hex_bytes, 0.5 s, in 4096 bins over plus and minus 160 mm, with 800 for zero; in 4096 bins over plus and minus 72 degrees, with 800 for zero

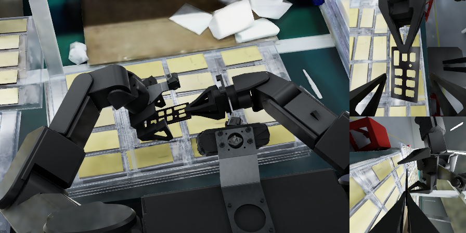R 33 1044 853, -96 24 -15, -27 -95 17, 4. L -25 1059 836, 58 81 9, 17 -1 -98, 95. Camera 1170, 0 78 62, 100 0 0

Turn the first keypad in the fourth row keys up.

80F81581A7FD7FA6BBFFF8157F97FA7FC8057FF0B3
